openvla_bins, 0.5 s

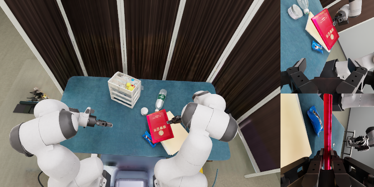R 215 210 1177, -91 35 23, -36 -39 -85, 11. L -201 216 1114, 95 23 22, 25 -9 -96, 85. Camera 1229, 2 -54 -84

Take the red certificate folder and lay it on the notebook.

170 133 145 129 128 93 0 153 122 140 158 126 176 255
